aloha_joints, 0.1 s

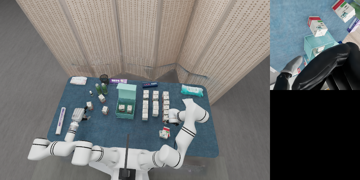R joints 73 -54 -2 -112 62 44 -36, 311 -292 142, 2 70 -71, 52 -61 -59, 65, tips -23 86 132, -31 145 135, -30 88 80, -45 93 66, -61 88 57. L joints 0 -67 -5 -96 92 82 2, 314 353 212, 40 -59 -70, 90 11 42, 51, tips -4 84 133, 11 132 144, 18 90 83, 33 90 74, 51 91 69. Camera -86 -44 1317, 50 4 -86, 7 -100 0
[-0.007, -1.168, -0.090, -1.682, 1.608, 1.429, 0.034, 0.49, -0.004, 0.084, 0.133, 0.011, 0.132, 0.144, 0.018, 0.090, 0.083, 0.033, 0.090, 0.074, 0.051, 0.091, 0.069, 1.281, -0.947, -0.028, -1.951, 1.077, 0.762, -0.633, 0.64, -0.023, 0.086, 0.132, -0.031, 0.145, 0.135, -0.030, 0.088, 0.080, -0.045, 0.093, 0.066, -0.061, 0.088, 0.057]

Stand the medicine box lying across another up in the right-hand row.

[-0.007, -1.168, -0.090, -1.682, 1.608, 1.429, 0.034, 0.54, -0.004, 0.085, 0.133, 0.011, 0.132, 0.144, 0.018, 0.090, 0.083, 0.033, 0.090, 0.074, 0.051, 0.091, 0.069, 1.388, -1.090, 0.005, -2.029, 1.172, 1.066, -0.321, 0.71, -0.023, 0.087, 0.132, -0.031, 0.145, 0.135, -0.030, 0.088, 0.080, -0.045, 0.093, 0.066, -0.061, 0.088, 0.057]
